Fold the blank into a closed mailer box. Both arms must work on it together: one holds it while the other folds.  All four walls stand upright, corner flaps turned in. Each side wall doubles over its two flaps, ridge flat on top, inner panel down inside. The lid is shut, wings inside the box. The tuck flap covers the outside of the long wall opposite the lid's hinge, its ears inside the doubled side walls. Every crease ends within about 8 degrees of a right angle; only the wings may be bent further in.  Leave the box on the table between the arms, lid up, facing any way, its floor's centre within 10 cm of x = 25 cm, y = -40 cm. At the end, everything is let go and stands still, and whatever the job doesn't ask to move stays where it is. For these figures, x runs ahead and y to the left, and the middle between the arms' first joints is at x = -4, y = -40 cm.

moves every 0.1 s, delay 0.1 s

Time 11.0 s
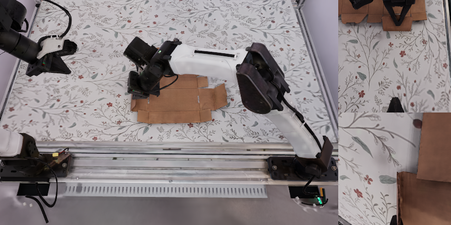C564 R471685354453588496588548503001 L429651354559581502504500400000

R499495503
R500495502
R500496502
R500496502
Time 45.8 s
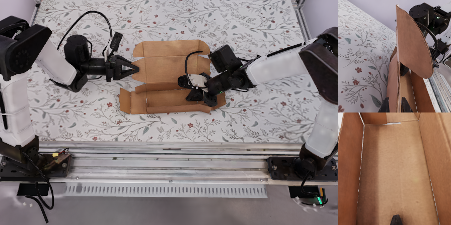C564 R518688355430571497497501600000 L477667372600508503507445417014

R502504500 L493501494497504505500
R502504500 L487501494497507509500
R502504500 L475499494497512516500
R502504500 L467498495498516520500
R502504500 L467500481503517527500
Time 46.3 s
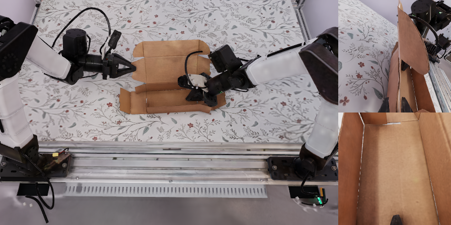C564 R518688355430571497497501600000 L474666373599516501510446416014

R502504500 L466505463506518535500
R502504500 L471504453512519543500
R502504500 L477498450520519549500
R502504500 L488498455527521554500
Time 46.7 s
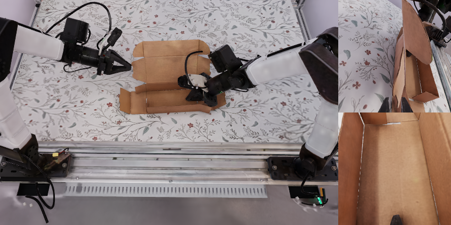C564 R518688355430571497497501600000 L469667372593535496514452413014

R502504500 L499503459529521556500
R502504500 L506514468526519555500
R502504500 L504525481523513552500
R502504500 L494526493515506539500
